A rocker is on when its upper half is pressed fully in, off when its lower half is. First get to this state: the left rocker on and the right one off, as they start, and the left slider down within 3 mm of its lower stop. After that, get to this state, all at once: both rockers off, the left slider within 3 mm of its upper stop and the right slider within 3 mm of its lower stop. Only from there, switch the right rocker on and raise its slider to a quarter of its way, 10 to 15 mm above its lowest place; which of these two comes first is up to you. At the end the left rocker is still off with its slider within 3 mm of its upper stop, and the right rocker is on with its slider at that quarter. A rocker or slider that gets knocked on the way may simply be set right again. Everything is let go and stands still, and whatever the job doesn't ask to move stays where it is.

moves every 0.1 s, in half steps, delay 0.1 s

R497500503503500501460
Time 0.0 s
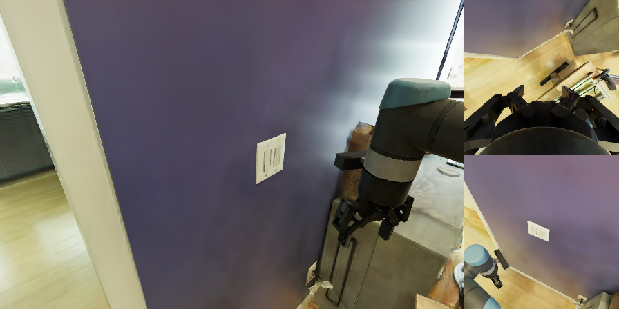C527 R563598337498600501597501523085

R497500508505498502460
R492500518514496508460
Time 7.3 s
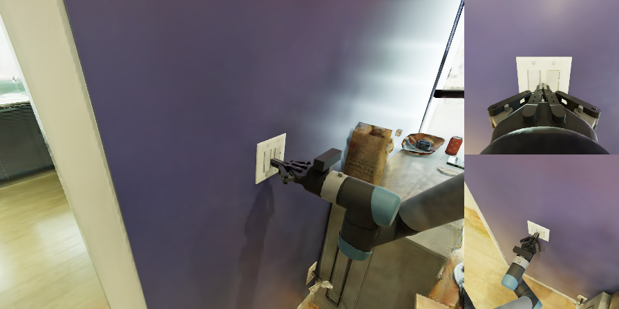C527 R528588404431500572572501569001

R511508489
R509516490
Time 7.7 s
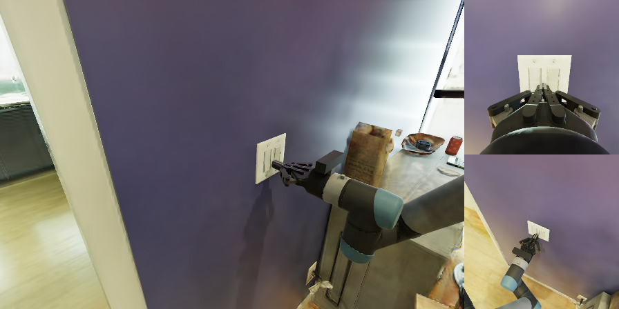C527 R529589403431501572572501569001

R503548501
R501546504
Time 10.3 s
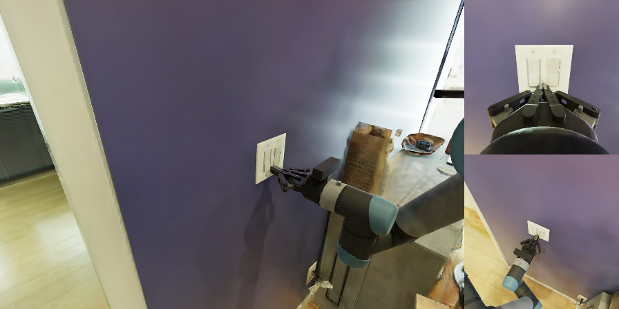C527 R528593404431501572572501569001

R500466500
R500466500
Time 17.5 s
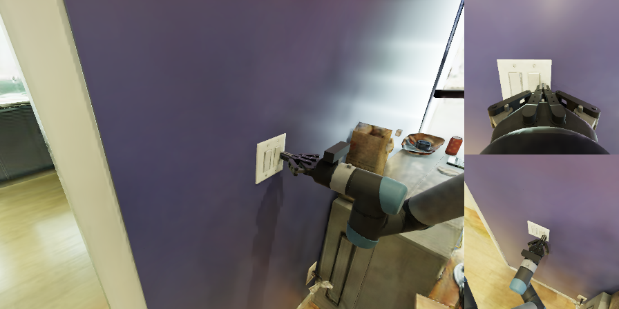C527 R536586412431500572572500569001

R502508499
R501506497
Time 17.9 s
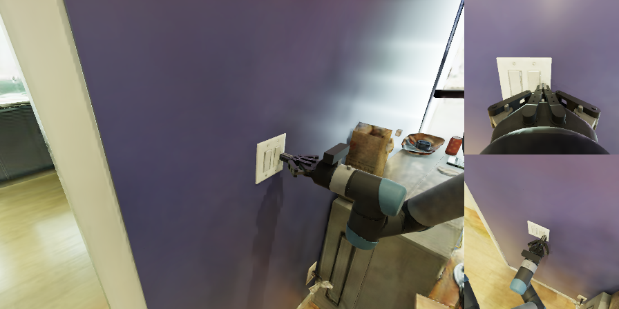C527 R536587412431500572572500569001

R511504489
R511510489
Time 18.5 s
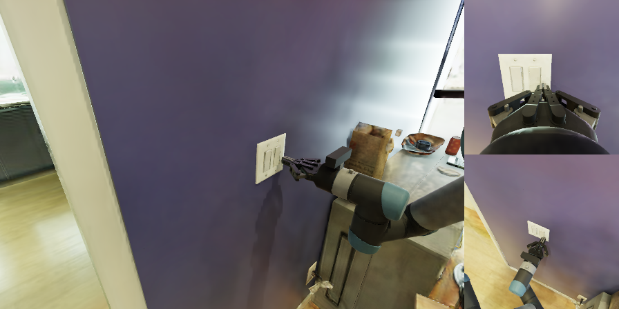C527 R538590411431501572572501569001

R501548502
R498534505
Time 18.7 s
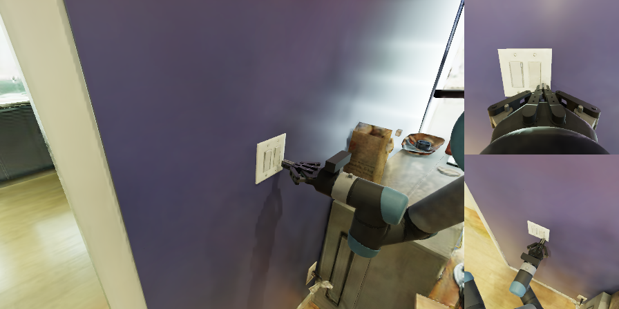C527 R538593410431500572572501569001

R495522508
R495512508
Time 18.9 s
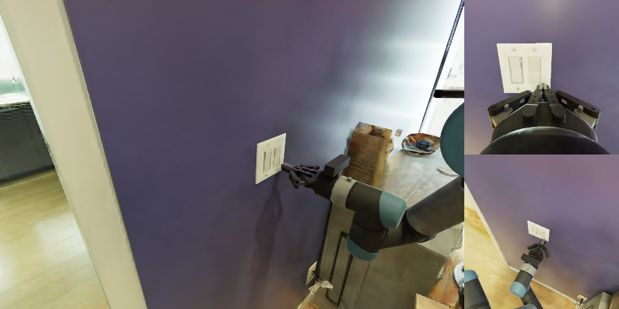C527 R538596411431501572572501569001

R493504509
R494500507
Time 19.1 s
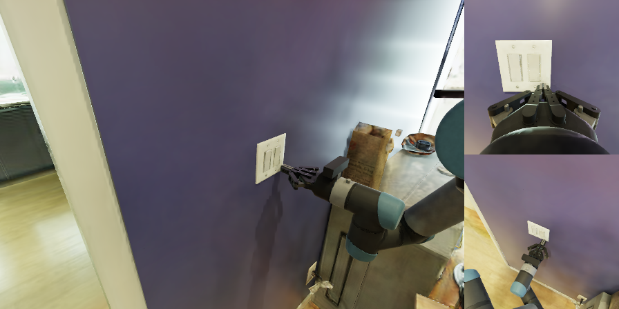C527 R537597411431501572572501569001

R496498506
R497498503
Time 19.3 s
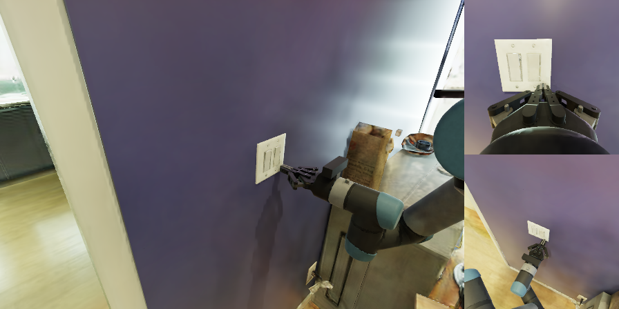C527 R537597411431501572572501569001

R499498503
hold
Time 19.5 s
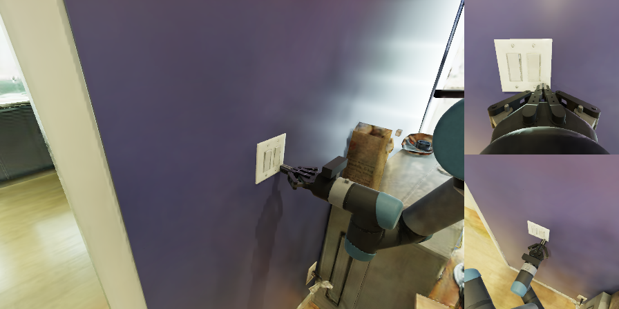C527 R537597412431500572572501569001

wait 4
R500498500
R498498501
R498494501
R498488501
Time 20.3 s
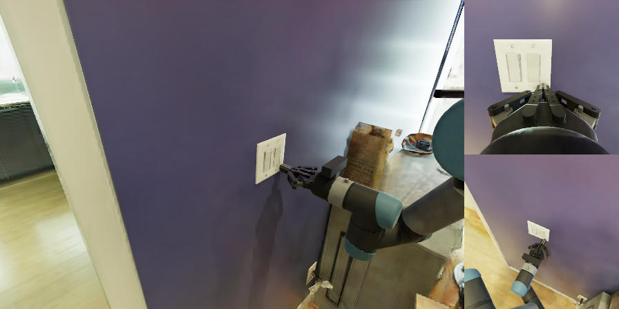C527 R537597412431501572572501569001

R500484500
R500480500
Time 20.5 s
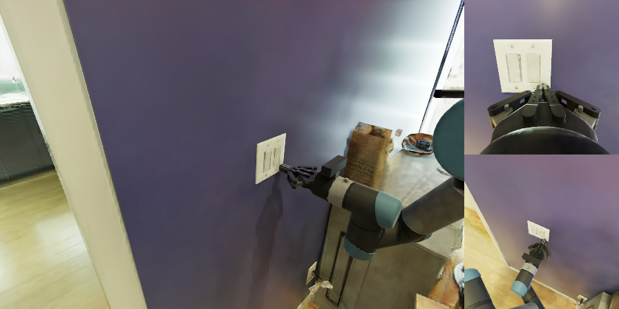C527 R537596412431501572572501569001

R500476500
R500476500
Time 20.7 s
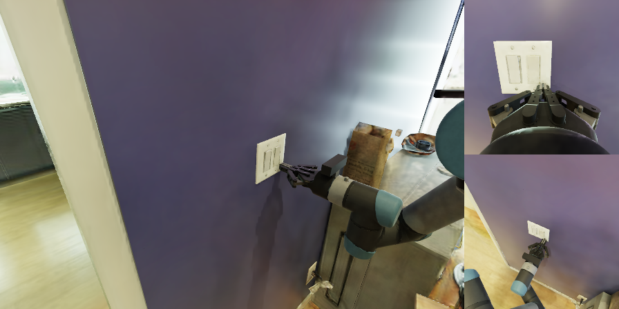C527 R536595412431501572572501569001

R500480500
R499484498
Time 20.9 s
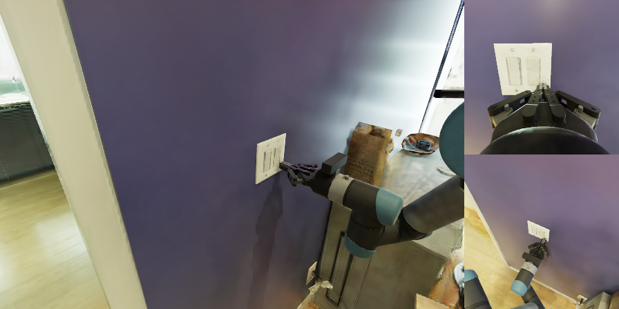C527 R536594412431501572572501569001

R501488497
R501492497
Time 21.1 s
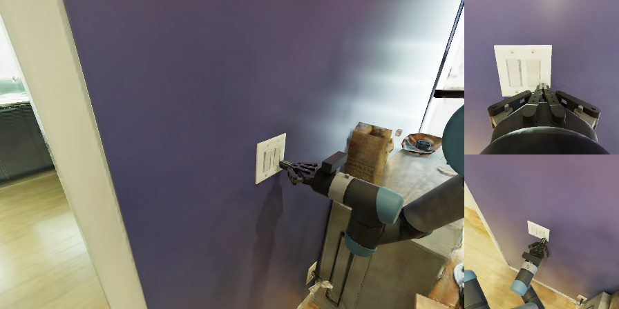C527 R536593412431501572572501569001

R501494497
R501494497
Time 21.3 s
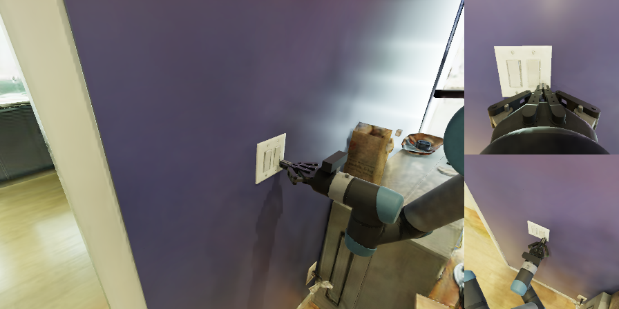C527 R536593412431501572572501569001

R504496494
R509498490
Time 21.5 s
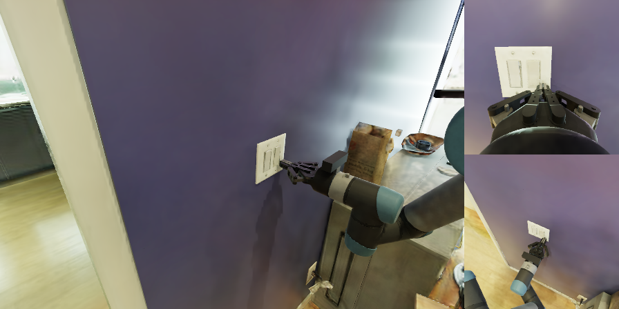C527 R536593412431500572572501569001

R505486485
R503472484
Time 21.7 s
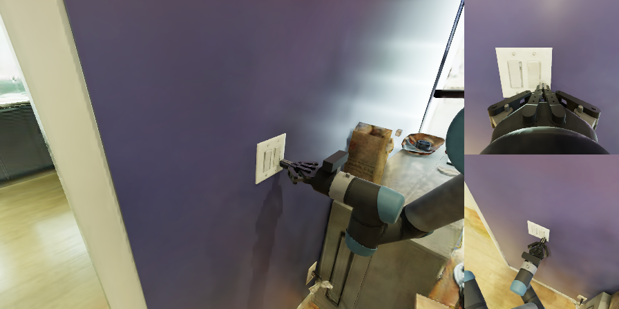C527 R537592412431500572572501569001

R492446479
R484426476
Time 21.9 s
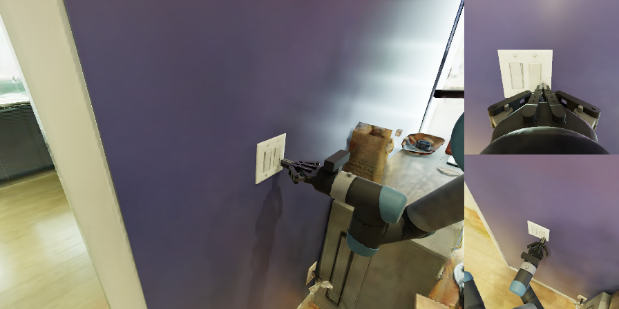C527 R537591411431500572572500569001

R481422477
R478424481
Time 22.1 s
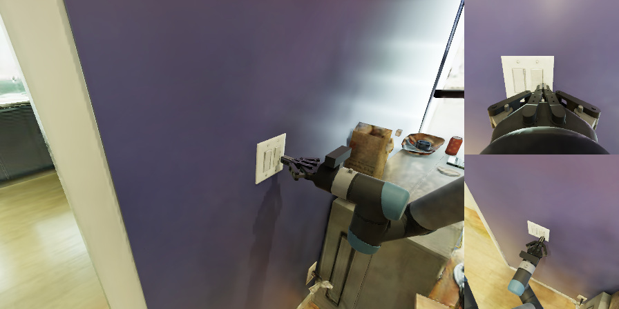C527 R536587409431500572572501569001

R481446488
R483464496
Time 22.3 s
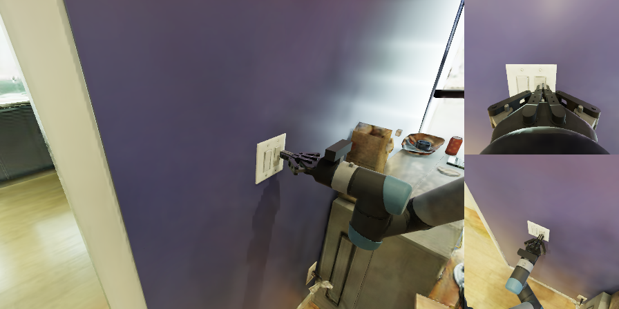C527 R535581408431500572572501569001

R486480503
R488490507
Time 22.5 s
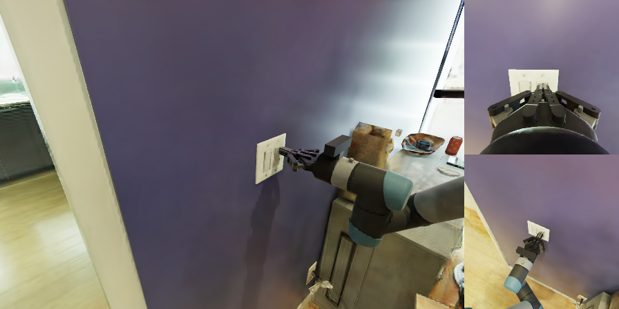C527 R534579408431500572572501569001

R492496507
R494500507
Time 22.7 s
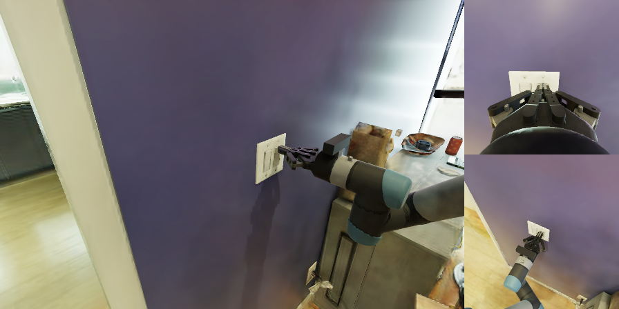C527 R533579408431500572572501569001

R495502504
R497504503
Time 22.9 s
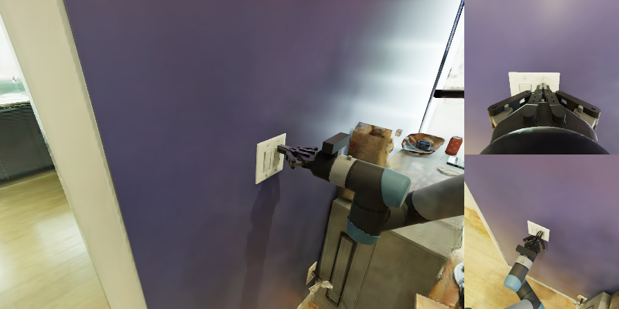C527 R533578408431500572572500569001

R499504503
R499504503
R499504503
R499504503
hold
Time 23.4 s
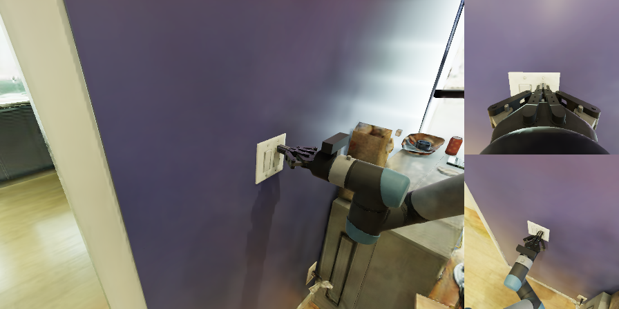C527 R533578408431500572572500569001

hold
hold
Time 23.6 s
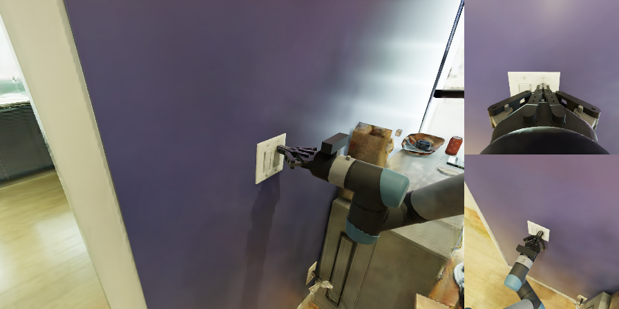C527 R533579408431500572572501569001

hold
R504498494
R509498490
R516512479500500500540
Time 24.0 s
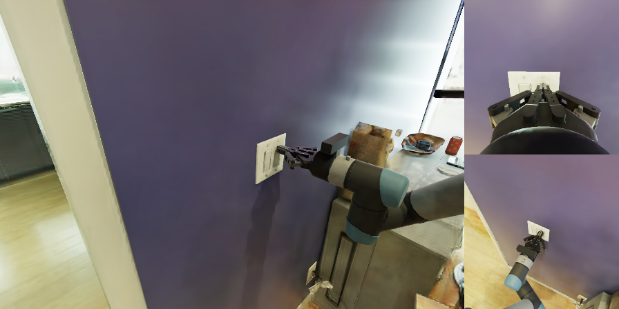C527 R533579408431500572572501569001

R521524471500500500540
R528534461502502499540
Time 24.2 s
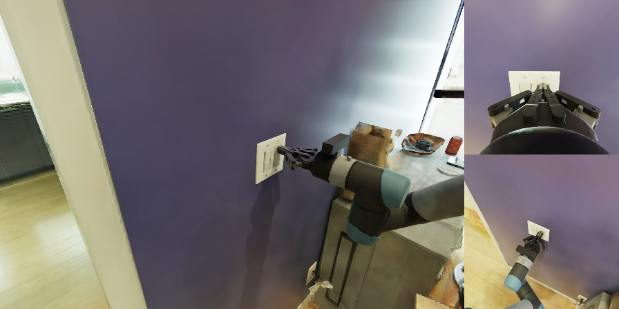C527 R533579408431501572572501569001

R534542453502502499540
R535542450502502499540
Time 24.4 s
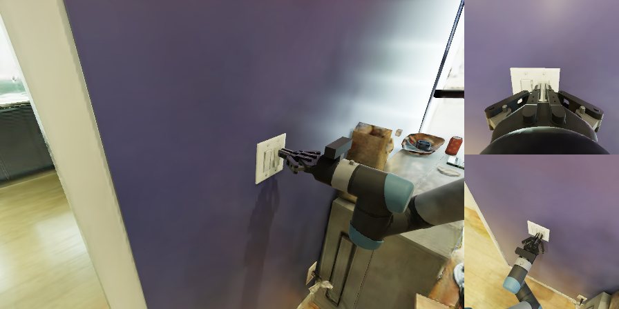C527 R534581406431501572572501569016

R535542450500500500540
R531536458500500500540
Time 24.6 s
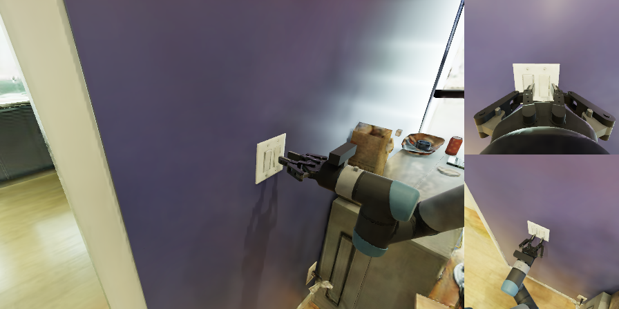C527 R537584402431500573573500569041

R526528467500500500540
R519518476500500500539
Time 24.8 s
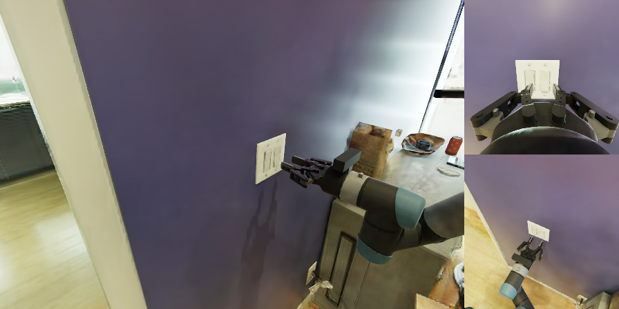C527 R538586400431500573573500569051

R511512485500500500528
R507506491500500500514
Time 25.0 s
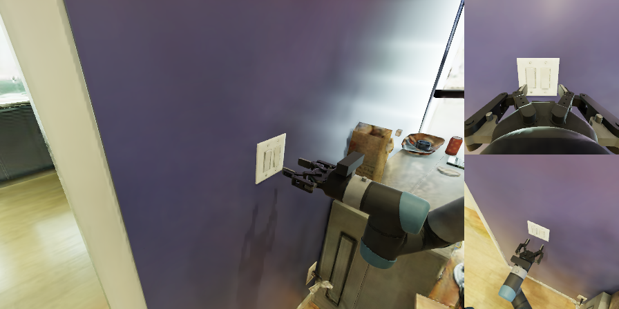C527 R539587399431500573573500569075

R505504496500500500506
R504502499
